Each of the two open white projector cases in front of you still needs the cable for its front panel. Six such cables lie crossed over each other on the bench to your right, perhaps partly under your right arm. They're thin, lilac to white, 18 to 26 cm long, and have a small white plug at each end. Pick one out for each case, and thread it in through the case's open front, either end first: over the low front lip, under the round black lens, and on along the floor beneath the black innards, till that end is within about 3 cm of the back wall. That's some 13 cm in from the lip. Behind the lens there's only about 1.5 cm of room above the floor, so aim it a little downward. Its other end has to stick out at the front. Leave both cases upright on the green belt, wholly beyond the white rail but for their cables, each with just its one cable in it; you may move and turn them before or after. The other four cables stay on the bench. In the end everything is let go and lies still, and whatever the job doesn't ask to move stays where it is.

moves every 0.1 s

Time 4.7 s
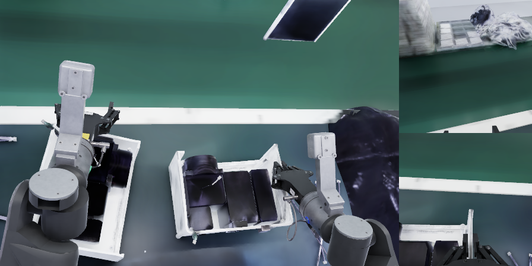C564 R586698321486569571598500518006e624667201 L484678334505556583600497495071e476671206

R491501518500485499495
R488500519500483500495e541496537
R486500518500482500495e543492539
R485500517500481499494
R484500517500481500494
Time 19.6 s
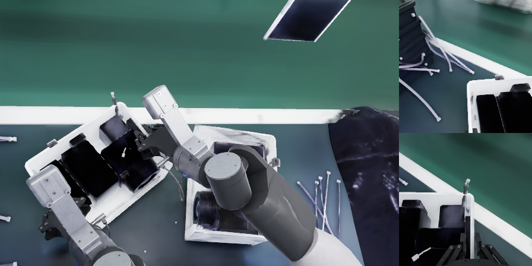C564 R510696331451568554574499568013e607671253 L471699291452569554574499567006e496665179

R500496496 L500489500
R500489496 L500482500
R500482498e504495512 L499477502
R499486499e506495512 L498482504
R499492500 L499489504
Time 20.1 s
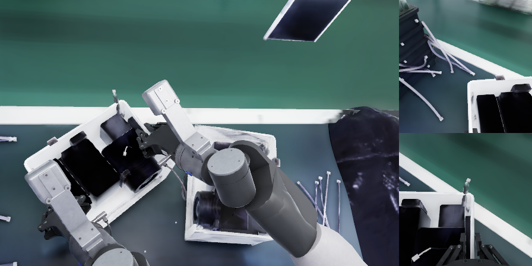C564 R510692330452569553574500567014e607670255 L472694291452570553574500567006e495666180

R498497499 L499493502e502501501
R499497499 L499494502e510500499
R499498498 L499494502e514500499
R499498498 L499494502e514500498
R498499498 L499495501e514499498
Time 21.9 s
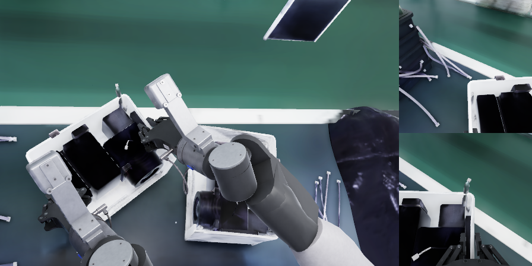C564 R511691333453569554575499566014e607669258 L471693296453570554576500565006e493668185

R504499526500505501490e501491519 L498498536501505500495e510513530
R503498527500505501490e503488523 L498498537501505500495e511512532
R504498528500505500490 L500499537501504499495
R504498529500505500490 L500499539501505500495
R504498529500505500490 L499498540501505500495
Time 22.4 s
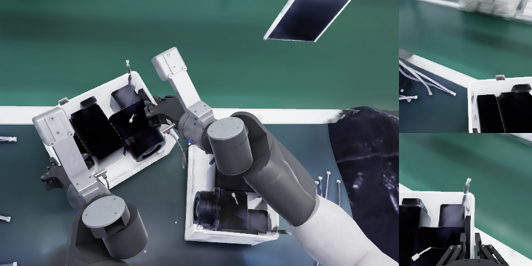C564 R514691347458570558581500559014e606665266 L471694313458570558581500558006e494673200

R502498520500503501490e501490516 L499498528501504500495
R501497520500504501490e502488517 L499497528501504500495
R503498524500504500490 L500499534501505500495
R504497529501505500490 L501498540501505500495
R502498520501504500490 L500497528500504500495
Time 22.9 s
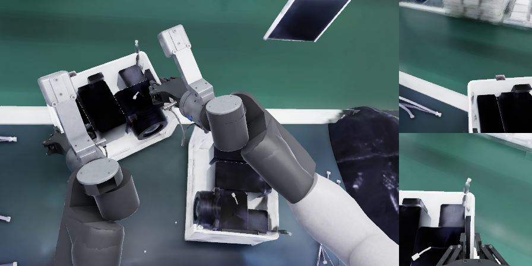C564 R516691359462569562585499552014e605660273 L470694328463569562586500552006e490674214

R501497520500504500490 L499497528500504500495e483498526
R502498524500505501490e495487516 L500498534501505500495e479496529
R503496529500505501490e495484518 L500497540502505500495
R502496521501503500490 L501498529501504499495
R501497520500504500490 L500497529500504500495
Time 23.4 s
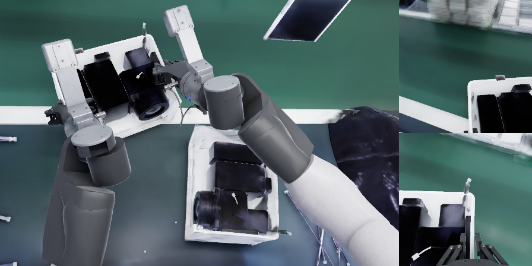C564 R518691371468570564589499545014e601654279 L470694344468570564590500544006e483672228

R501498524500505501490 L500498534500505500495
R502496528500505501490 L501497539501505500495e481488532
R501496520500504501490 L500496528501503500495e483490523
R500496521500504501490e493485513 L500496529501504501495
R500497525500505501490e490481514 L500498535501505500495
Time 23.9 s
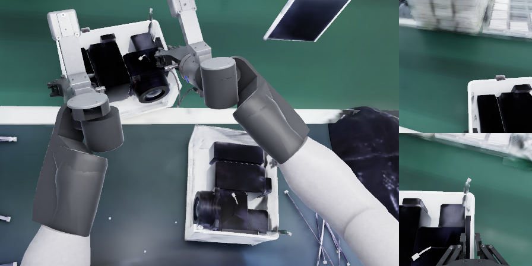C564 R520692381472570566592500539014e597649283 L469694358473570566593500538006e477668239

R502495529501505500490 L501497540501505500495
R500494520501503500490 L500496529501503500495
R500495519501503500490 L500497527501503500495
R499497520501504501490 L499498529501504500495
R499497520500504501490 L499497529501504500495
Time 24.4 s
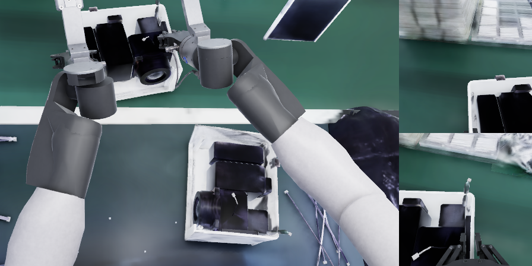C564 R522692392477570568595500532014e591642287 L470695373478570569595500531006e474662250

R498496517500503501490 L499497524
R498496514501502500490 L500497520501502500495
R498496509 L500497513
R497500505500501500490e495490504 L500501508
R497503503e496491504 L500504506
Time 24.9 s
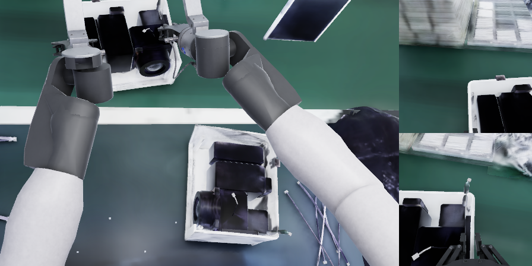C564 R522693397479570569596500529014e586636290 L469696380480569569596500528006e473659256

R498503503 L501505505
R498502503 L500504505500500500495
R497501502 L500502504
R497501502 L500502503
R497503501 L500504502
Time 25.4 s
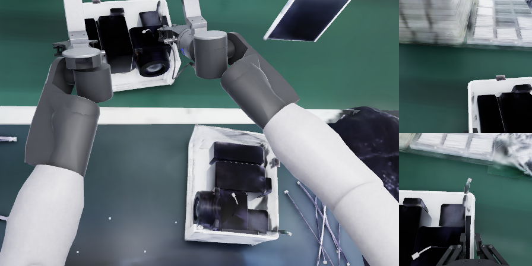C564 R522695398480570569596499529014e584635290 L469698381480570569596500528007e474658257

R497503500 L501504501
R498502499 L501503500
R500500500 L500500500
L500500500
hold
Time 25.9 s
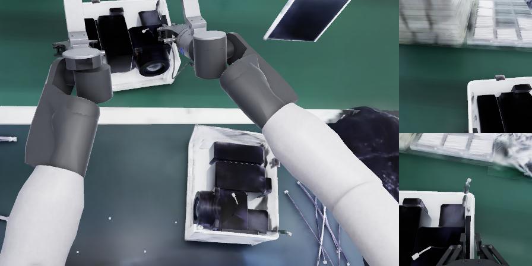C564 R522695399480569569596499529014e584634290 L469698381480569569596500528006e474658256

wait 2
R500500500500500500517 L500500500500500500525
R500500500500500500517 L500500500500500500525
R500498500500500500515 L500498500500500500520
R504497501 L500498499
R505492499 L500493497
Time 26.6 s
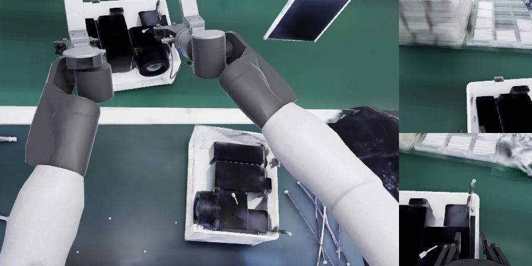C564 R520694398478569569595500530029e585635290 L470697381480569570596499528030e474658256

R507488497 L500489495
R510480486 L503479490
R514473477 L504471485499501500500
R523480459502501501500e550532486 L520475482500510500500
R530491445502502501500e554540475 L533484479501518500500
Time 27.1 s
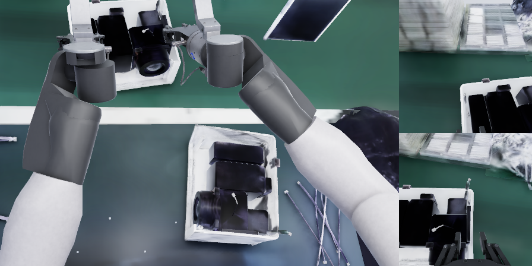C564 R526682385479568570596500529029e600644286 L476685375487569571598499519030e471659253

R535503436502502499500 L536497477500522500500
R533502435 L534503479500522501500e463491484
R535503434501503501500 L532505480500522501500e461485488
R538502437501504501500 L531505481500523502500
R544504441500508501500e526530446 L530503483500522501500
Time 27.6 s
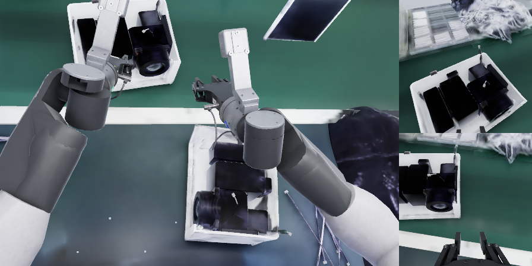C564 R543680354482565574597500524029e619661267 L495685366518568571598498478030e456655246

R551503446500513500500e519528442 L530503483500522501500
R558508452497518501500 L529502483500522502500
R562508458497520501500 L528502483500522502500
R562509461496522501500 L528502484501522501500
R559513460494522502500e457514422 L528503485501522501500
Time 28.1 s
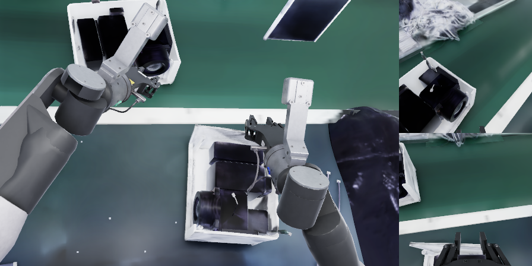C564 R572680335506566575600500493029e614674234 L513686358545567559581498441030e447646247

R550511467495519502500 L527505485500521501500
R543508473497516501500 L527504485500521501500
R530506482498511500500 L527504485500522501500
R521505487498507500500 L528504485500522501500
R511503493499504500500 L529503486500521501500
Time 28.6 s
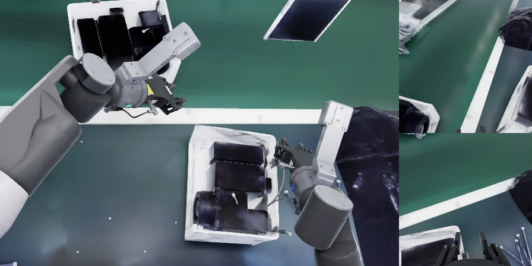C564 R588682326519569570596501473029e607675218 L529687349564567537551499414030e446639254

R506502497e491499493 L531503485500521500500
R503502499e490499494 L532503485501522500500
R502502498 L533503484501522501500
R503502498 L533503485500521501500
R503502499 L532503485500520500500
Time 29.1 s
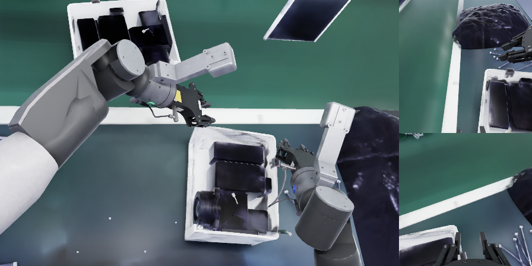C564 R588682325519569570596501472029e604674216 L546687341574567510513499401030e453636264

R502501500 L527503488500517500500
R502501500 L523503489500514501500
L516502493500509501500
Re493499497 L511502496500506500500
Re493500497 L504502499
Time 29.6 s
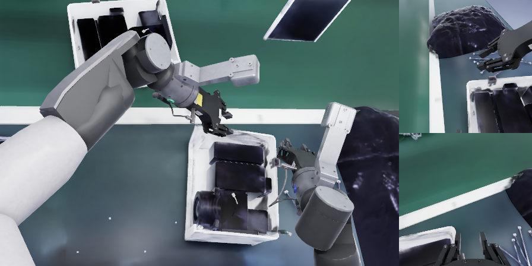C564 R589682325520569570596500472029e604674215 L556688336575566495494500400030e461634271

R499501499 L501502500
L499502501
L499502501
L498502500
hold
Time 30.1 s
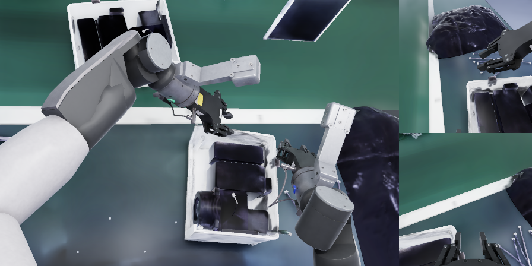C564 R589682325520569570596500472029e603674215 L556688336575566495494500400030e462635271

hold
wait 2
L503508500
L506515500
L509522499
L509524499
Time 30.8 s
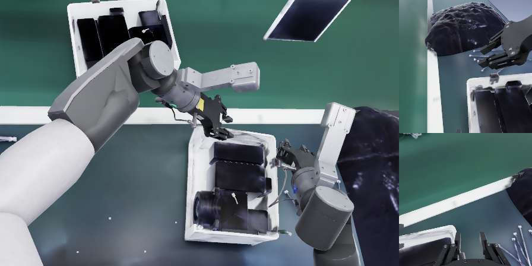C564 R589682325520569570596500472029e603674215 L558694336574567495494500400030e464636271

L507519499
L504512499
L502505500500500500470
L501503501500500500470
L501501501500500500482
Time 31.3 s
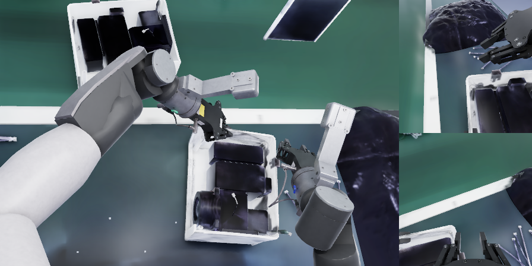C564 R589682325520569570596501472029e603674215 L559698336574567495494500400006e466638271

hold
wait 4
L499497501500497500496
L497494501500495500496
L492494501500492500495
L489494503501489499495
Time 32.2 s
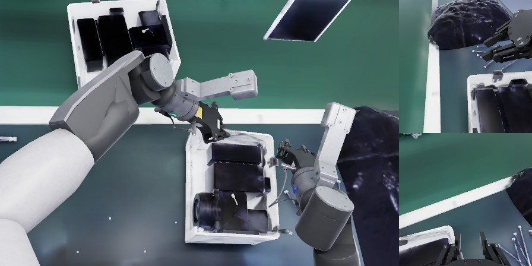C564 R589682325520569570596501472029e603674215 L557698336573568500502499400006e462639268

L486495504501486499495
L484495503501484499495
L484494502501483499495
L484494501501484498494
L485494499501484498494
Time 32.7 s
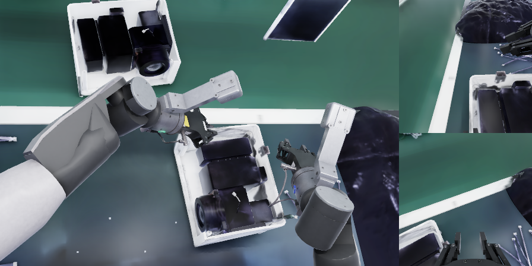C564 R589682325520569570596501472029e603674215 L549698336570568521529499404008e453643258

L486495498501484499494
L487495497501484499493
L487495497501484499493
L486495496501484499492
L487495495501484499492
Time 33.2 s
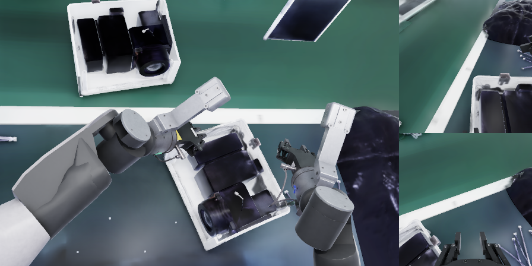C564 R589682325520569570596501472029e603674215 L542698334561568541555500417010e448648246

L488495494501484499492
L489496493501484499491
L489496493501484499491
L490496492500484499490
L492496492500484499490
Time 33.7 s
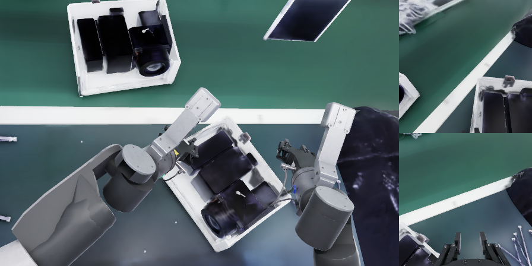C564 R589682325520569570596501472029e603674215 L536697330547568557577500436012e450656234

L493497491501485499490
L494497490501485499490
L494497490500485499490e521520475
L498498493500490498490e515513484
L499498494500492498490
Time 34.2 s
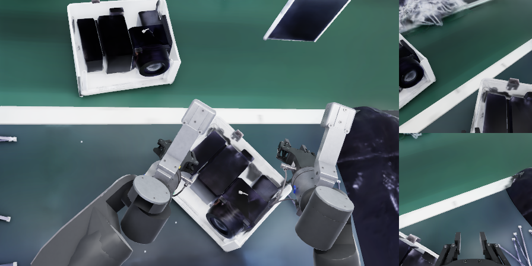C564 R589682325520569570596500472029e603674215 L532697326533567567590501455014e458664224

L499498493500491499490
L499498493500490499490
L500498493500490499490
L500498493500490499490
L500498494500493499490
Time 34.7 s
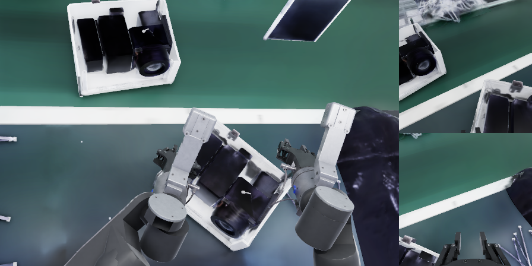C564 R589682325520569570596500472029e603674215 L531697323521567571596501471015e465668218

L501499495500495498490e505502496
L501499498
L502498499
L502499499
L502499499
L502499500
L502499500
L502499500
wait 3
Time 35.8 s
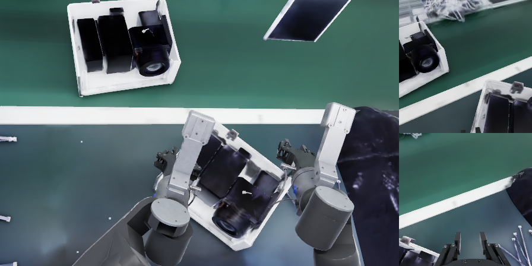C564 R589682325520569570596500472029e603674215 L531696322519567572597500475015e464667218

L501499500500506500514
L501499500500511500513
L499500500500516501511
L494502502500518502500
L492504504501517503500
